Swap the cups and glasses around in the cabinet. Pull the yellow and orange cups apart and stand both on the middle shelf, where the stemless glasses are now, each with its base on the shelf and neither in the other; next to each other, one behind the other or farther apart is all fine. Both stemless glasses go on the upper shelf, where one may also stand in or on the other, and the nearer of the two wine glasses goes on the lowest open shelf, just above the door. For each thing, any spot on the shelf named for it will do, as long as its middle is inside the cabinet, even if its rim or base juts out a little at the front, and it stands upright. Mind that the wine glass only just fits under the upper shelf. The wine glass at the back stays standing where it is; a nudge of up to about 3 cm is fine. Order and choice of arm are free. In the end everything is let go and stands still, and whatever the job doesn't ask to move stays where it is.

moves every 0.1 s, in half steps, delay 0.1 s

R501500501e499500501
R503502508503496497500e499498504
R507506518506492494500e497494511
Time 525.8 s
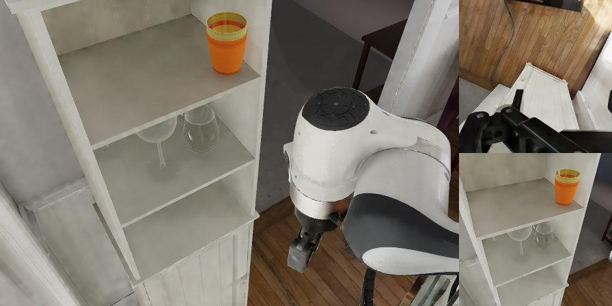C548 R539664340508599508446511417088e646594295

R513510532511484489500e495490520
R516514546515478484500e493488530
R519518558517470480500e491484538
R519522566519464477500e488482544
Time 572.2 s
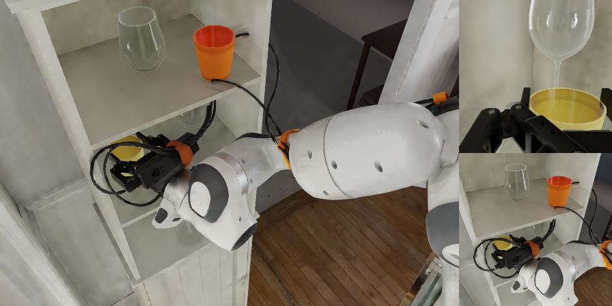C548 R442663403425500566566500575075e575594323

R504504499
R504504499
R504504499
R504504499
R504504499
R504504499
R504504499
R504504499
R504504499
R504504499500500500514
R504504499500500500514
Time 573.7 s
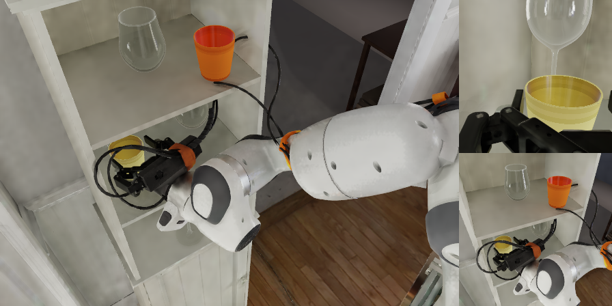C548 R444667403425503566566499575088e575594323

R490476499
R492480500
R493486499
R496494499
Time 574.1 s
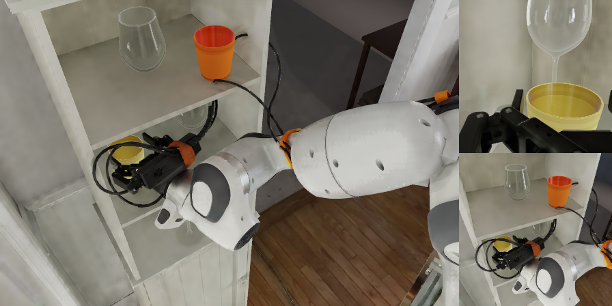C548 R443664403425501566566500575088e575593323

hold
hold
hold
R515500493
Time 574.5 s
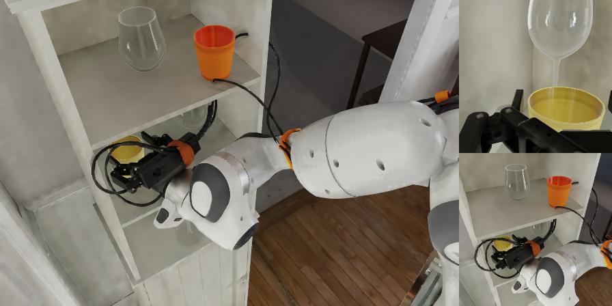C548 R443664403425500566566500575088e576593323

R531498485
R552498467
R570496451
R588494435500508497500
R601492428499514496500
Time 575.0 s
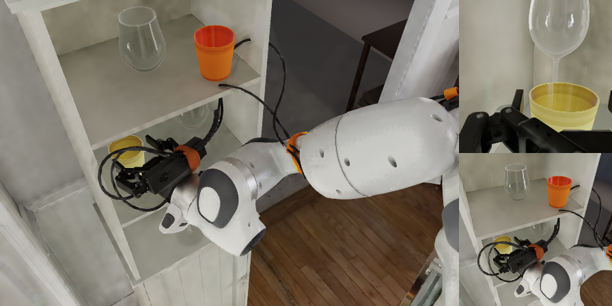C548 R447663399425499566566500575088e580591323

R609492430497528494500
R611494438496538493500
R607498464496546493500
R602500487496550493500
